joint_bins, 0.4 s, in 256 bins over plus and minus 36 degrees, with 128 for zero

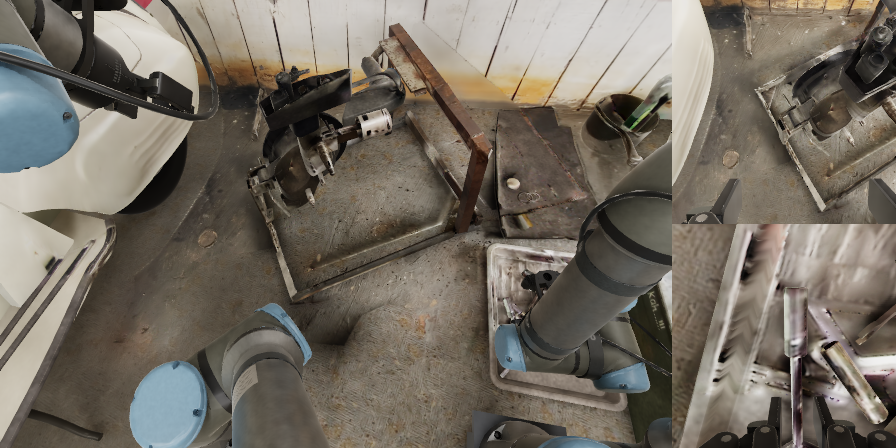R joints -85 -129 -153 11 95 -13, 292 -367 41, 1 8 -100, 31 -95 -7, 26. L joints -45 -54 -110 -86 72 40, 372 346 603, 46 -1 -89, 3 -100 2, 88. Camera 33 4 944, 48 14 -87, 17 -98 -7

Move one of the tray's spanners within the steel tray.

124 158 151 50 116 139 76 128 128 128 128 128 128 255
